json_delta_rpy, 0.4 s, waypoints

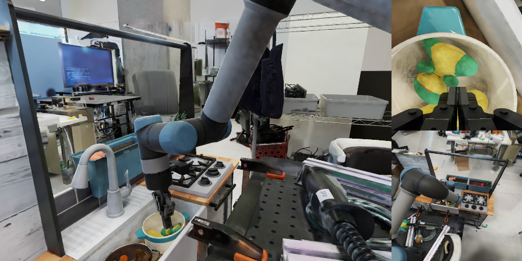R 609 -106 89, -20 3 -98, -82 54 19, 1. Camera 274 355 502, 45 -86 -25, -89 -46 0

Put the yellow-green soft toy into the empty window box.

{"arm": {"position": {"x": 5.1, "y": 1.7, "z": 1.9}, "rotation": {"roll": -0.2, "pitch": -4.2, "yaw": 5.5}, "grip": 0.48}}
